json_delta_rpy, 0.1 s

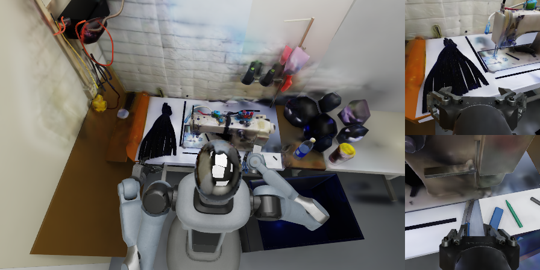R 384 -256 39, 44 -9 -90, -20 -98 0, 34. L 299 323 140, 77 -22 -59, -28 -96 -1, 103. Camera -196 44 1329, 50 1 -87, 6 -100 2

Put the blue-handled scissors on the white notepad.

{"right": {"position": {"x": -0.5, "y": 6.8, "z": 0.1}, "rotation": {"roll": 0.1, "pitch": 0.6, "yaw": -1.6}, "grip": 0.34}}
